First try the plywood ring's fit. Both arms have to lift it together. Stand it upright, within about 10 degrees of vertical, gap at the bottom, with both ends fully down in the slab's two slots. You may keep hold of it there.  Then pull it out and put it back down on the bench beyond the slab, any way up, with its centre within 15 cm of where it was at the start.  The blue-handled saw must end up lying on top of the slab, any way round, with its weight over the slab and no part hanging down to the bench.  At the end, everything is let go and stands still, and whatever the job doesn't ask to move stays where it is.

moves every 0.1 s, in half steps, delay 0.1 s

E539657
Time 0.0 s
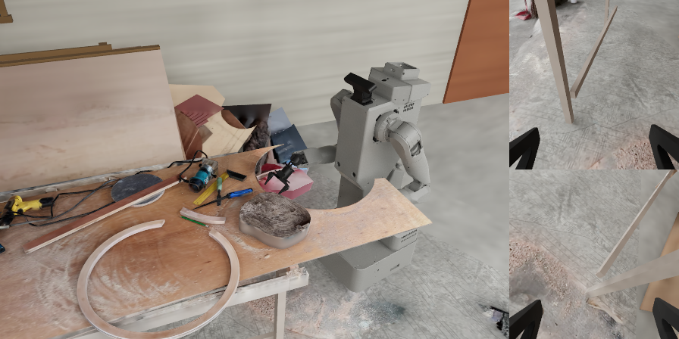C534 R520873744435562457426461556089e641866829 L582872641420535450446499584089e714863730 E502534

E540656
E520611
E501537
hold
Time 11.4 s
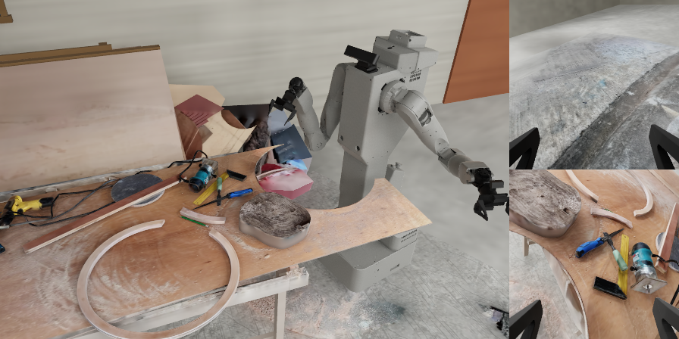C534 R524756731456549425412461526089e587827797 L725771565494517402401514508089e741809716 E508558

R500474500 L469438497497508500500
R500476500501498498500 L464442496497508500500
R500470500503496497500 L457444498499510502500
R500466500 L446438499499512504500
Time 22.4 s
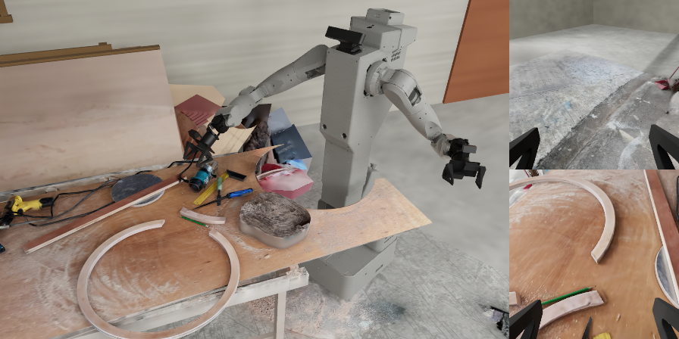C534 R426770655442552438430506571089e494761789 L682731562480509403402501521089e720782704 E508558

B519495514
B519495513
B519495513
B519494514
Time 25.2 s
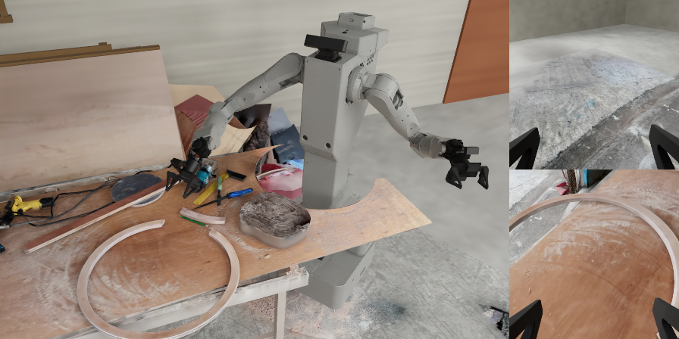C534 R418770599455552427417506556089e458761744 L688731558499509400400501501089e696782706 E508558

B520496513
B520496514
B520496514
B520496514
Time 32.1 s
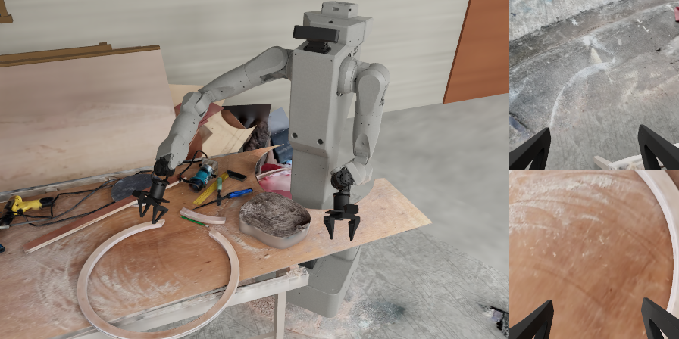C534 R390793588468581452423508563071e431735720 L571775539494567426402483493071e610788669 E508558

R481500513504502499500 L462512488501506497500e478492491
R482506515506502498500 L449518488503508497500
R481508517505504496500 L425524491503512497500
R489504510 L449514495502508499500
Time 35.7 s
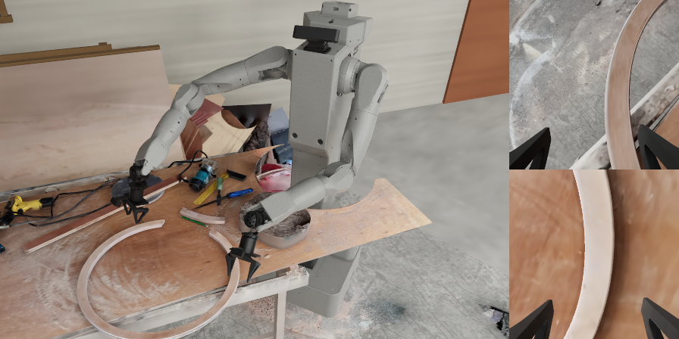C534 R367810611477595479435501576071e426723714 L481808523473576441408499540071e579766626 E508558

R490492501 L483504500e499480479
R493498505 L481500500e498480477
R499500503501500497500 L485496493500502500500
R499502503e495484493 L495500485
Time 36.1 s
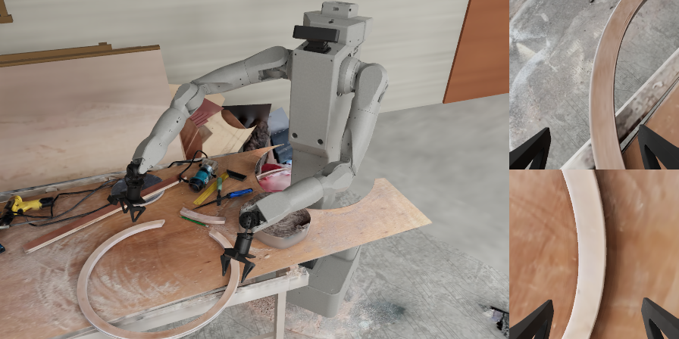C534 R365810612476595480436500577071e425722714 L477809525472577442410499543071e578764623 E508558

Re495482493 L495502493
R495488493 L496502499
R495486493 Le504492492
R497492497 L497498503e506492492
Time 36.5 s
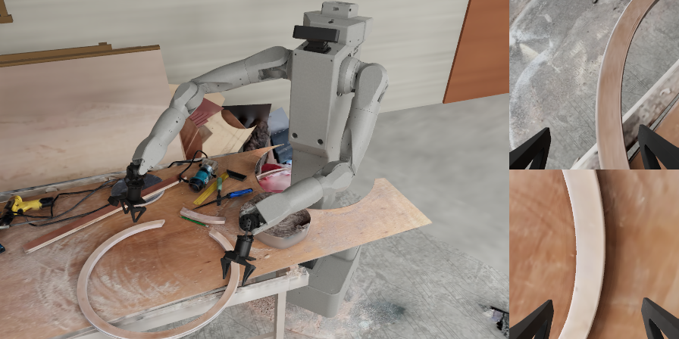C534 R365810612478595481435500576071e425721713 L476809523473577442409500542071e577762622 E508558

L500496500
L508496493
L505500496
hold
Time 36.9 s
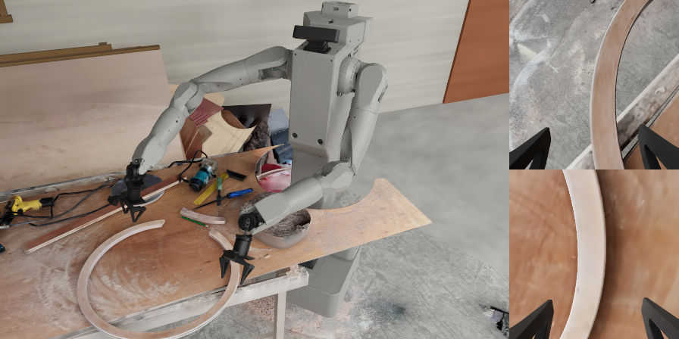C534 R365810612478595480435500576071e425720713 L476809523472577442410499543071e577762621 E508558

hold
L498496501
hold
hold
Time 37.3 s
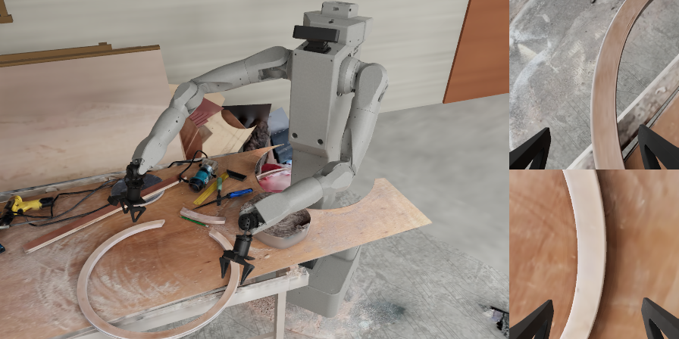C534 R365810612478595480435501576071e425721712 L476809523472577442410500543071e577761621 E508558

hold
R490512489 L490514491499502498500
R480526480 L480530480
R476542468 L472544470
R485548463 L465542472
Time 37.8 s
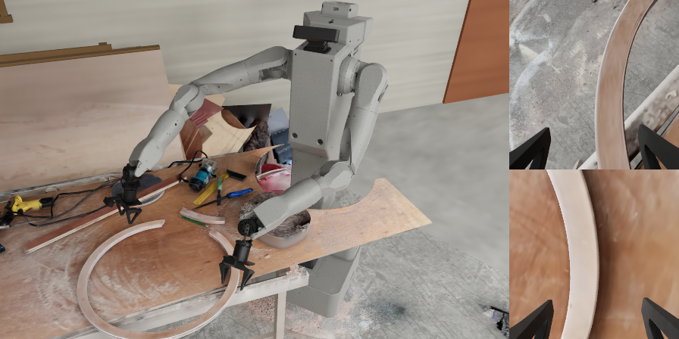C534 R360813611477595479436501577071e427722708 L476815519473577442409501542071e574758619 E508558

R490546465 L461532480
R496528478 L471514489
R500522487 L482514496
R498522494 L487520500
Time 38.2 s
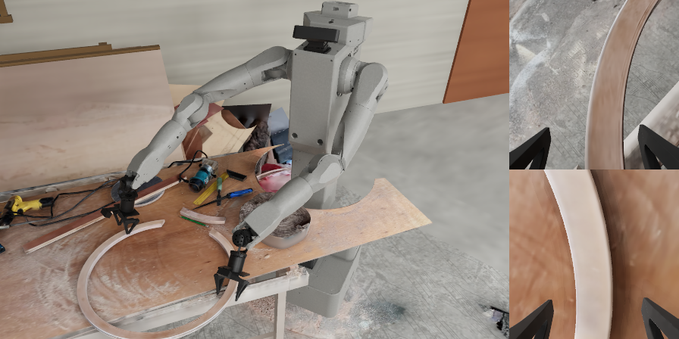C534 R359821604478595478435503576071e433727694 L470821515472576441410500543071e562748617 E508558

R494526502 L497530503
R500524500 L493522505
R507520495e512502479 L489514506
R508520497 L486506503
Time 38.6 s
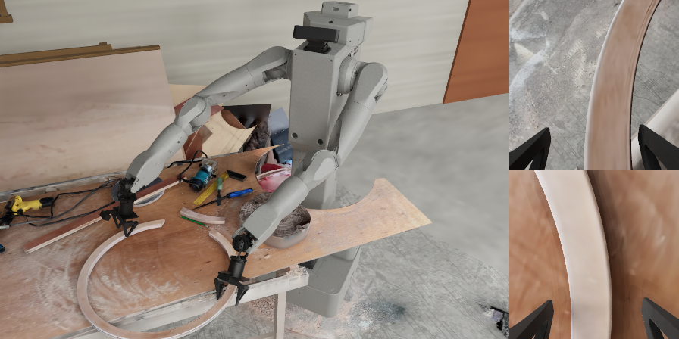C534 R357825605477595479436501577071e435729690 L471828514474577442409501542071e557744617 E508558

R503508497 L486498503
R498502494 L487496505e484488502
R499508496 L487502505e503514501
R499514498 L496520506
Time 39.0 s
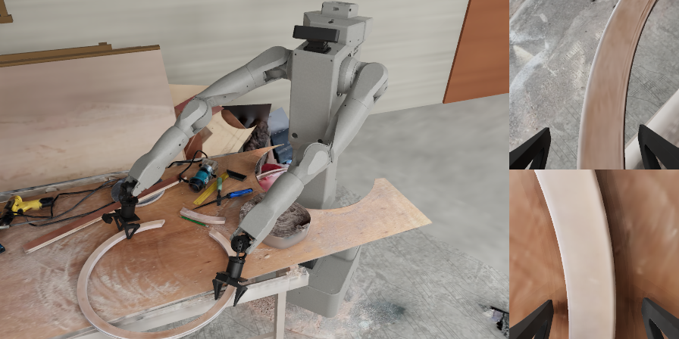C534 R357828606478595480436501576071e436730688 L469827514472576441410501543071e551738617 E508558

R504514499 L503524508
R502510499 L505520507
R502506499 L505516507e498502501
R503506501 L500510506
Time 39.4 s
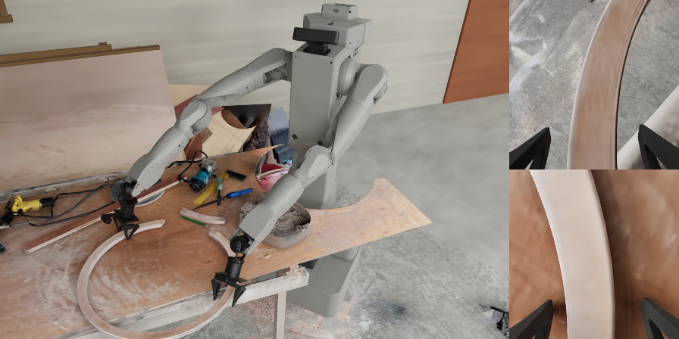C534 R357828605477595480436501577071e436731688 L470830515473577442410501543071e552740617 E508558

R506506498 L497502503
R504506501 L489494504
R503506501 L491498505
R503504501 L495500504e502504499
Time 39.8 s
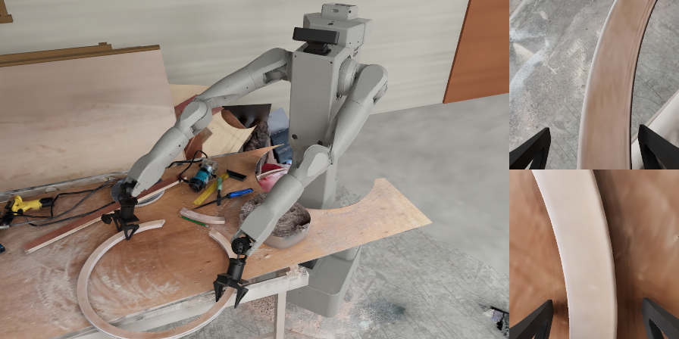C534 R357828605477595480436501577071e436731688 L470830515473577442410501543071e551740617 E508558

R504504501
R503504501 L506500494
R499504503 L507502495
L506504498
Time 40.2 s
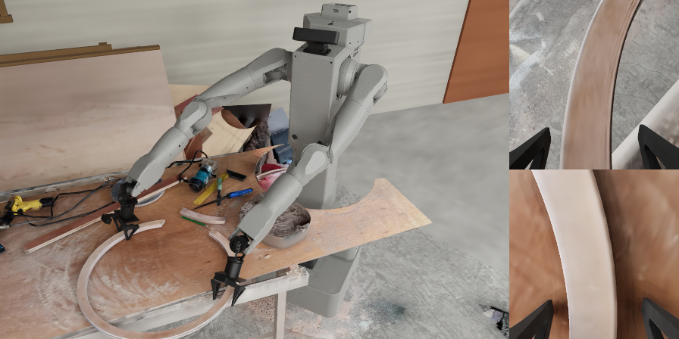C534 R357828605477595480436501577071e436731688 L468830516472576442410500544071e551739618 E508558

L503504501
hold
hold
hold
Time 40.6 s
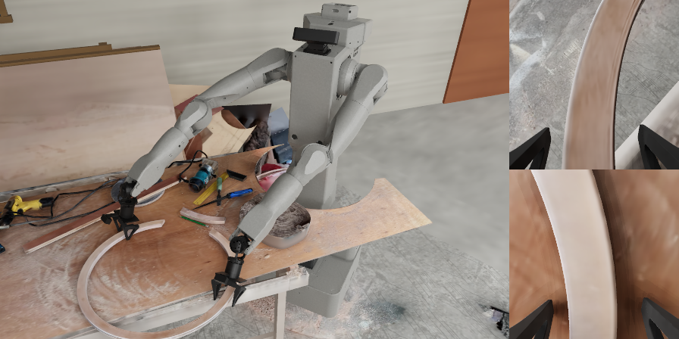C534 R357828605478595480436501577071e436731688 L469830515473577442410501543071e551739618 E508558

hold
hold
L497500503
hold
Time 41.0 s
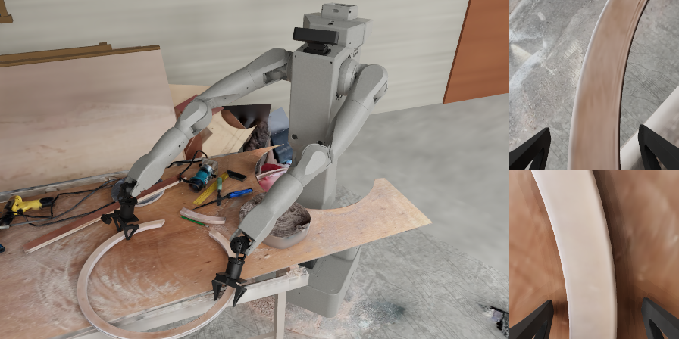C534 R357828605478595480436501577071e436731688 L469830515472576442410500543071e551740617 E508558

hold
L503504501
L504504501
hold
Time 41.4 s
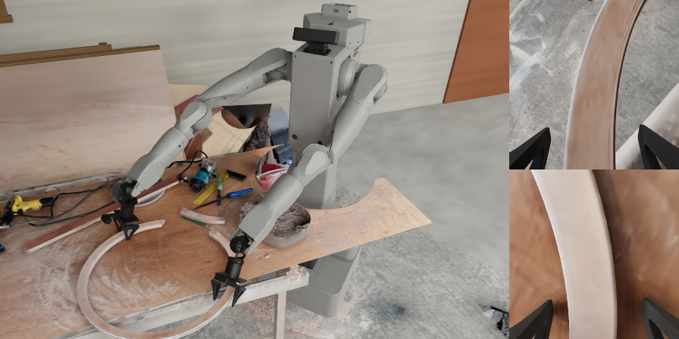C534 R357828605478595480436501577071e436731688 L468830515472576442410501543071e552740617 E508558

hold
Le494496502
Le492494503
L496502506
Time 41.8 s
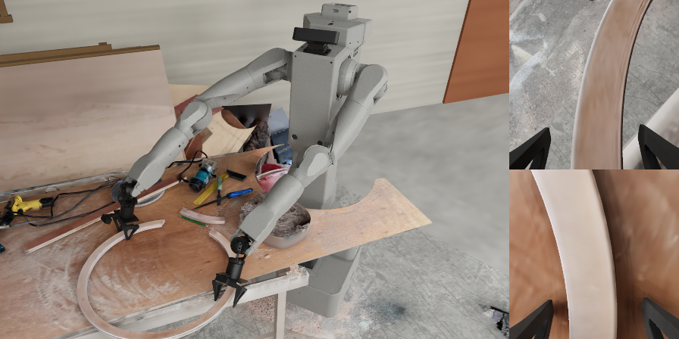C534 R357828605478595480436501577071e436731688 L470829514473576441410501543071e552740617 E508558

L493502509
L492500507
L496496499
L501498496
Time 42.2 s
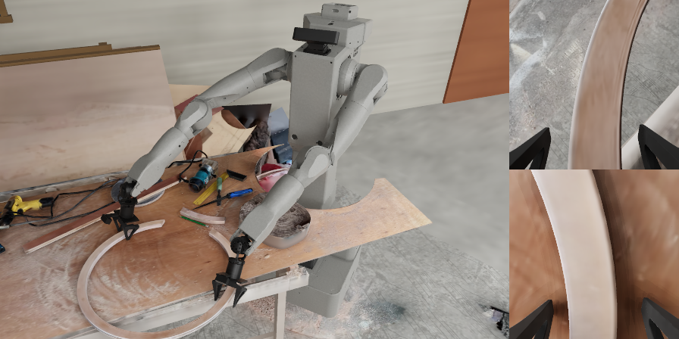C534 R357828605478595480436501577071e436731688 L469830515473576442410501543071e552740618 E508558

hold
L499496496e505502496
L501496496e509506495
L504494492e507504495
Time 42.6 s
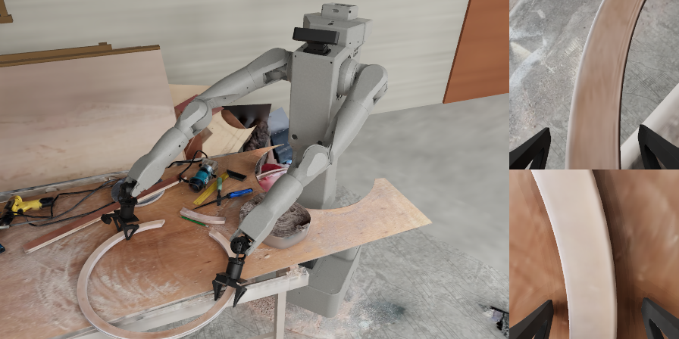C534 R357828605478595480436501577071e436731688 L468831517472577443410500544071e551740618 E508558

L505494490
L516502486
L511506494
hold
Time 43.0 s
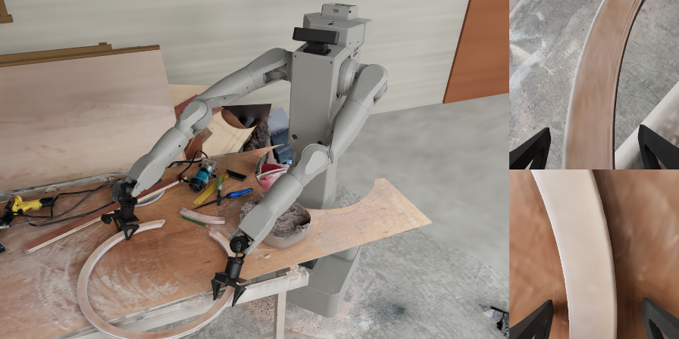C534 R357828605478595479436501577071e436731688 L469830515473577442410501543071e551740617 E508558

L494498502
hold
L498498501
L498500501
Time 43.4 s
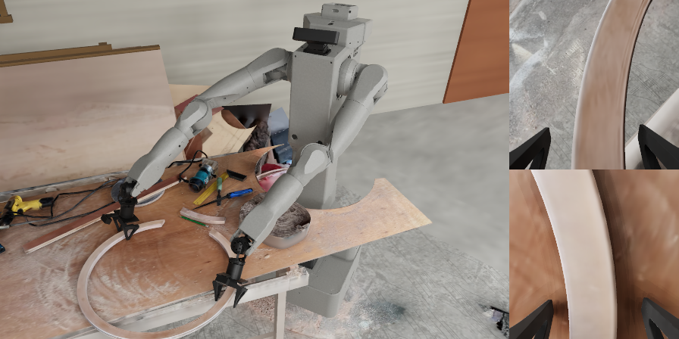C534 R357828605478595479436501577071e436731688 L469830515473577442410501543071e551739617 E508558

hold
hold
hold
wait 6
R503502501500502500460 L498496501500500500460
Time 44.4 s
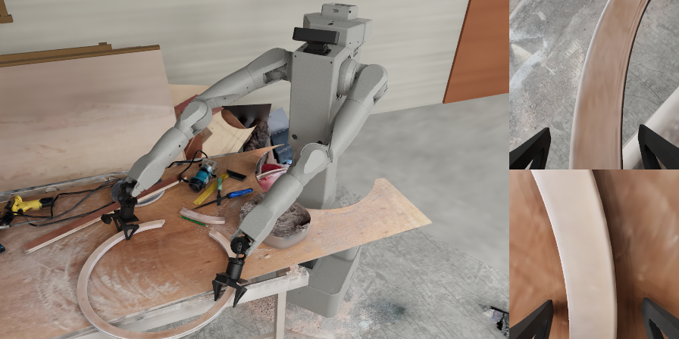C534 R357828605478595479436501577071e436731688 L469830515473577442410501543071e552740617 E508558

R503502501500502500460 L496492501500500500460
R496500508503500501460 L498492501500500500460
R494498513502502499463e496496506 L497500503501502504464e511506496
R497496510501502497466 L501506502501500504465e495494504
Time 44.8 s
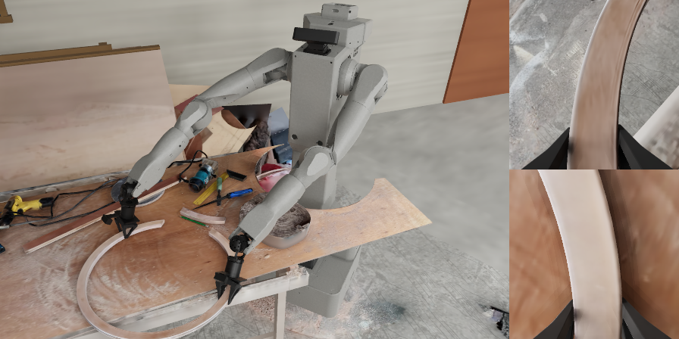C534 R357828604476595479436501577035e436731688 L469829515473577442410502544035e555742616 E508558

R499496509499502498466 L501500502500500500465
R498496507499502498466 L501500502500498500466
R498498507
R499488504 L500488500
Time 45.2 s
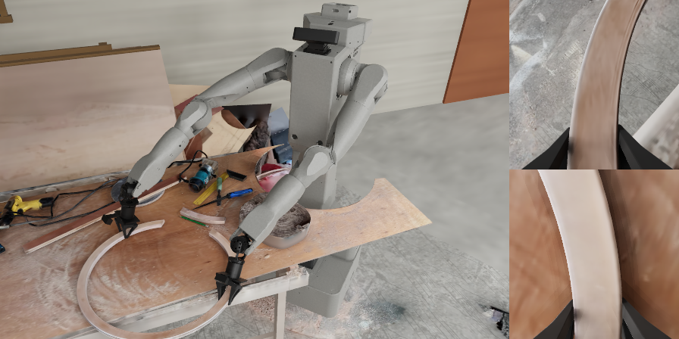C534 R357828604476595479436500577035e436731689 L469829515472576442410501544035e555742616 E508558

R499478504 L500480500
R499454504 L498456501
R497432503 L501436496
R494414506490502501490 L490400489489502506490
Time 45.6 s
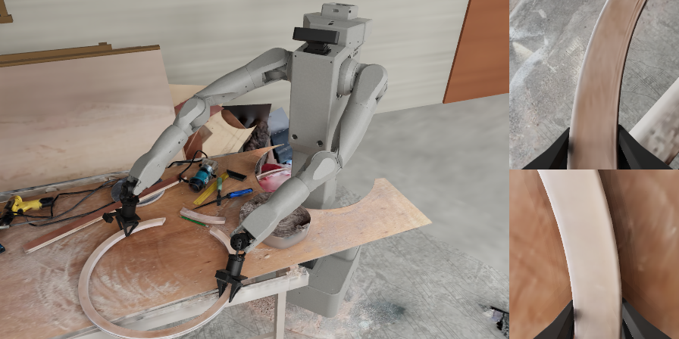C534 R359825606477596482436500577035e432728695 L470825517475579444410502544035e564748613 E508558

R489404504480504505490 L482376479480504509490
R492406513477508506490 L478366480474506511490
R493412522475508507490 L476370485474508511490
R496420525473508507490 L480374490472508512490
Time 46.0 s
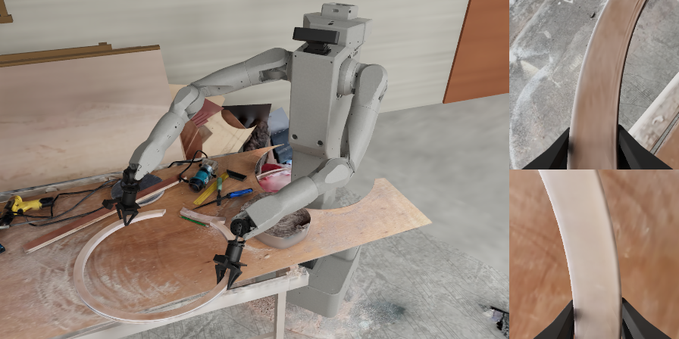C534 R359809607472591470438507579035e425721711 L467803515469569435412504546035e575752609 E508558

R501426527473510507490 L485378495472508512490
R505436526475508507490 L489392500477508512490
R504442522477508508490 L490404501479506512490
R503448520479508507490 L494412500478504510490
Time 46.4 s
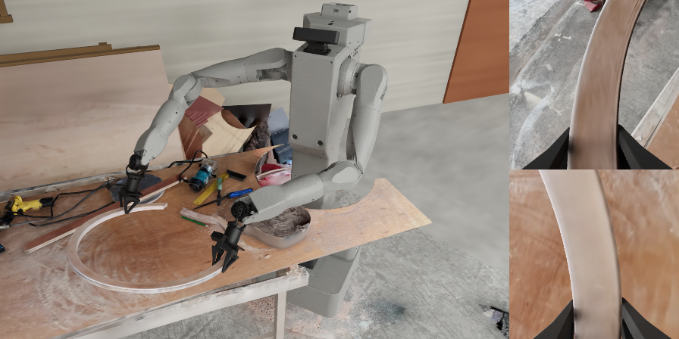C534 R361800612467585459442515580035e422716726 L465785516462558428414506551035e581753607 E508558

R506448517479506507490 L495412504478506510490e521510499
R509448520477506508490 L498408507476506511490e523512500
R508446523479506507490 L500414511479504512490
R511448526477508508490 L500416517479506512490
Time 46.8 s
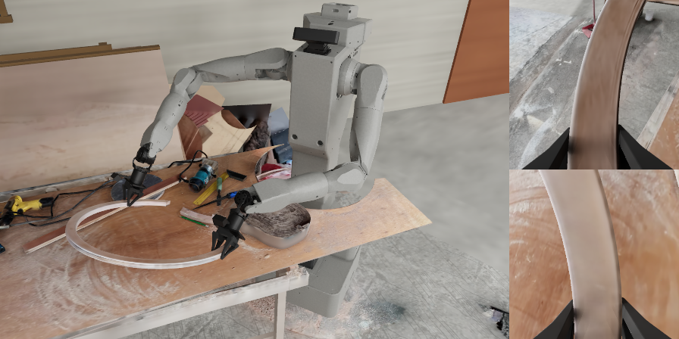C534 R364793617460576449444524580035e421712739 L464769518455545423416509554035e587755606 E508558

R514448522476508511490 L505412515475506513490
R518450521476508511490 L508410516475506513490
R521452524478508510490 L512416521478506514490
R523452528476508511490 L517414524476506515490e534516505
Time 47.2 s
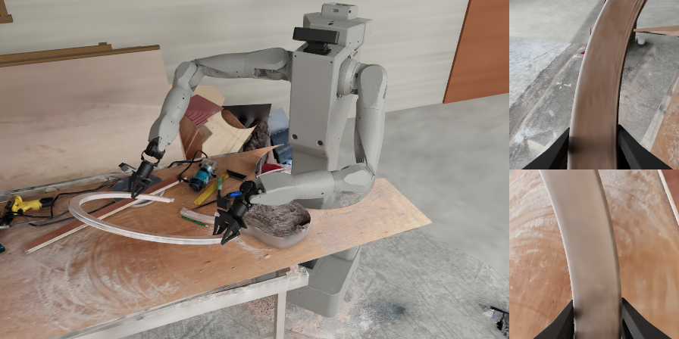C534 R369787622452566441447532578035e422708750 L466755522449530420418512556035e594757605 E508558

R521452531476508511490 L518416526476506515490e532516508
R527458533476508511490 L523426530476506515490
R533462533477508512490 L527430535476508515490
R535460528477508512490 L531430534476508515490
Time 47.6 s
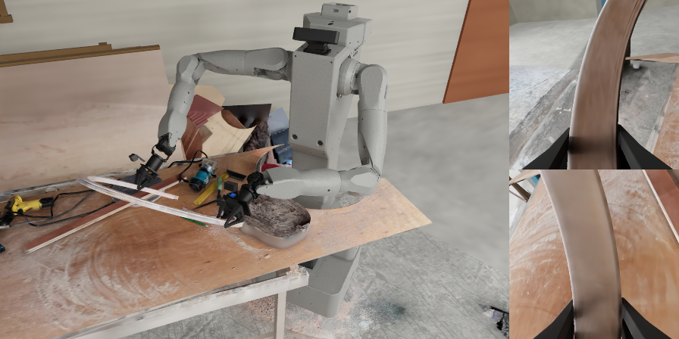C534 R375781629444552435448539576035e423704759 L469742529443513419420514559035e602759605 E508558

R538464529477508512490 L537434533478506514490
R540464530477506512490 L542436536478506516490e552516509
R541464532477506512490 L545440537478506516490e553516513
R543466531479506514490 L549450538478506516490
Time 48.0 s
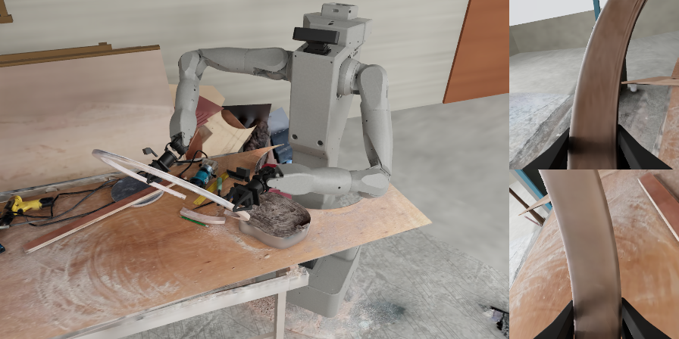C534 R384777635438537431448546572035e425702765 L477732537438496421422516560035e613761605 E508558

R551472529479508514490 L554454538480508516490
R553472524479506512490 L557452535480506516490
R553474524481506511490 L560456536481506513490
R554476526481506511490 L561462536482506515490
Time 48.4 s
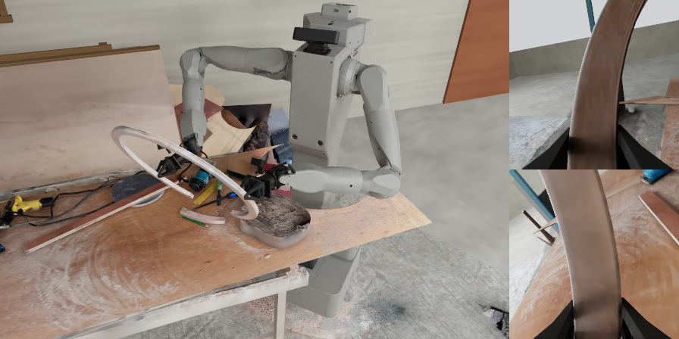C534 R394776640433525431448550569035e426701768 L486726544436484425423517562035e624763607 E508558

R554474526481506513490 L563464535482506515490e564508520
R534496513488504508490 L565470534484506514490e564524518
R533486509493500505490 L545480518490502508490
R520492510496502501490 L516492509493502505490
